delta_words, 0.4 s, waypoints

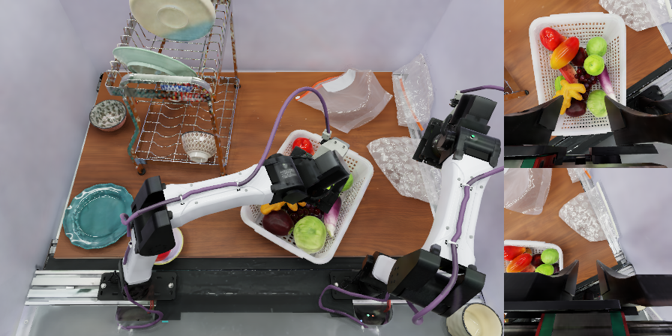R 438 710 427, 29 80 53, 89 -2 -45, 38. L 153 767 376, 37 75 55, 82 1 -57, 86. Camera 954, 1 87 49, 100 -1 0

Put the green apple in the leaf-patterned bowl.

R left 6 up 8 away 6 tipaway 3 ccw 3 close 1 L right 47 down 30 away 17 tipaway 1 ccw 3
